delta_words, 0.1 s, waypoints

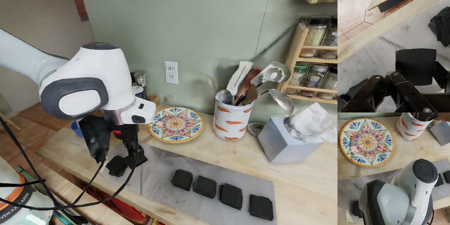R -140 417 343, 0 100 0, -56 -1 83, 50. Camera 524, -4 58 81, 100 7 0

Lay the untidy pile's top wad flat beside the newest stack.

R right 17 up 7 near 2 cw 11 close 16
